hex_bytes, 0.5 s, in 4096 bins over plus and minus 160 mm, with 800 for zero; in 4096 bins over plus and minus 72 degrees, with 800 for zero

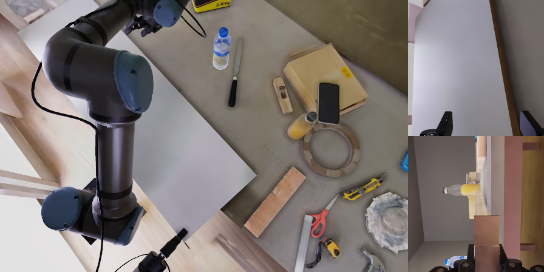R -70 969 -55, 70 0 72, 0 100 0, 24. L -274 887 690, -73 69 -4, 62 68 40, 74. Camera 981, 0 96 29, 100 0 0

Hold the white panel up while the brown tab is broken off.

7E35318038467FC7ACFFF800800800800800800260
